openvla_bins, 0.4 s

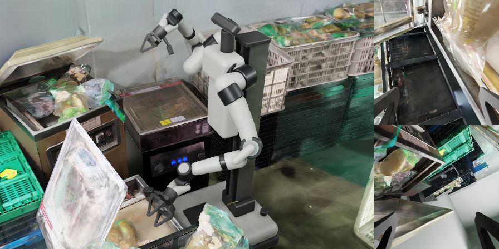R -203 -338 1861, -71 71 5, 11 18 -98, 89. L -131 366 1581, -54 72 -43, 24 62 74, 89. Base. Camera 1916, 0 -83 -56

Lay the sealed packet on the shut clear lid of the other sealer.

128 128 128 128 128 128 251 126 136 135 133 116 128 253 128 128 128
